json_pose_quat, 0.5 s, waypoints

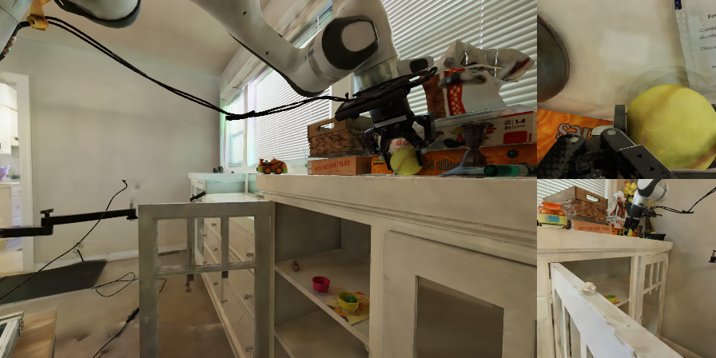R 738 -287 413, 41 -14 -90, 10 99 -11, 62. Camera 192 -462 394, 64 77 -3, 77 -64 0
{"arm": {"position": [0.738, -0.287, 0.413], "rotation": [0.211, 0.037, 0.975, -0.064], "gripper": 0.062}}

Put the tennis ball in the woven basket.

{"arm": {"position": [0.717, -0.266, 0.488], "rotation": [0.222, -0.017, 0.972, -0.077], "gripper": 0.022}}
